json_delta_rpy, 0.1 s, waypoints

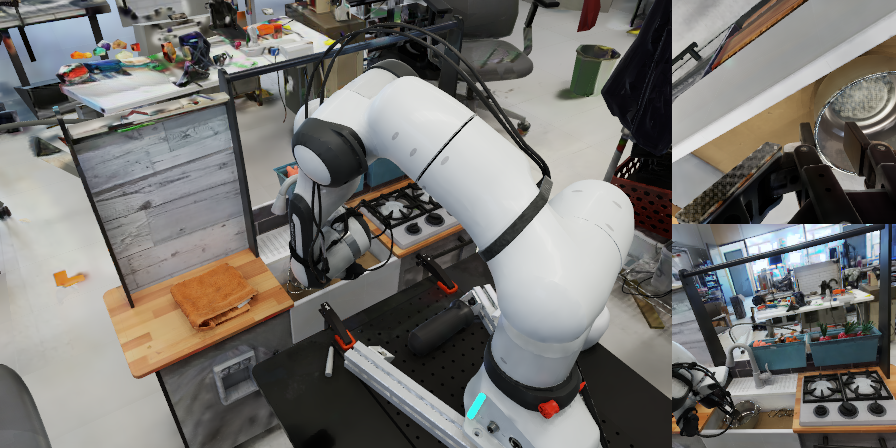R 593 3 119, 23 -21 -95, 55 83 -5, 28. Camera -240 464 1072, 66 -39 -64, -51 -86 0

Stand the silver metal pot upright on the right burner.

{"arm": {"position": {"x": 11.0, "y": -6.9, "z": -0.9}, "rotation": {"roll": 0.3, "pitch": -2.4, "yaw": -1.9}}}
